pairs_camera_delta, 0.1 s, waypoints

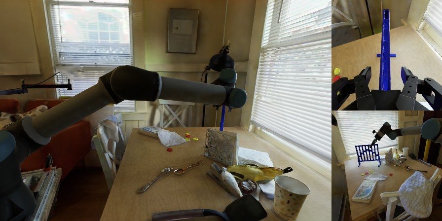R 351 -8 972, 23 53 81, 94 10 -33, 55. Camera 443, 2 -97 -23

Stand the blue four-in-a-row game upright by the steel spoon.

position x=+0 y=+1 z=+2 rotation rx=-0.1 ry=+0.3 rz=+0.2 grip=-4
